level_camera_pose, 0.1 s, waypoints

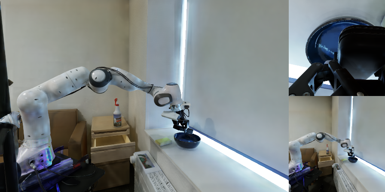R 269 355 963, 28 94 20, -57 0 82, 55. Camera 528, 0 12 99, 100 -2 0
R567589491528594520443500582055

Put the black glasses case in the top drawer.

R568589491529594520443500582015
